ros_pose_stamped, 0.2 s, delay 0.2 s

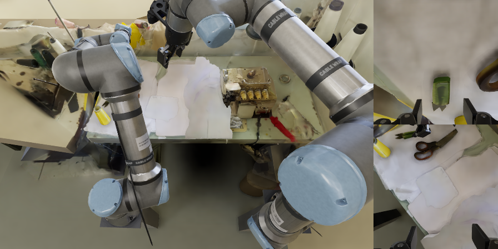R 437 128 387, 12 22 -97, 79 -61 -4, 71. L 563 471 45, -57 29 -77, -46 -89 1, 54. Camera -123 50 939, 48 3 -88, 3 -100 -2
right_pose: {position: {x: 0.4369, y: 0.1282, z: 0.3868}, orientation: {x: -0.891, y: -0.434, z: -0.105, w: 0.074}}
right_gripper: {position: 0.0706}
left_pose: {position: {x: 0.5633, y: 0.4709, z: 0.0445}, orientation: {x: -0.912, y: 0.226, z: 0.333, w: 0.078}}
left_gripper: {position: 0.0541}

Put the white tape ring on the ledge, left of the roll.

right_pose: {position: {x: 0.4387, y: 0.1201, z: 0.3842}, orientation: {x: -0.892, y: -0.434, z: -0.103, w: 0.070}}
right_gripper: {position: 0.0701}
left_pose: {position: {x: 0.5634, y: 0.4697, z: 0.0460}, orientation: {x: -0.913, y: 0.225, z: 0.331, w: 0.079}}
left_gripper: {position: 0.0535}
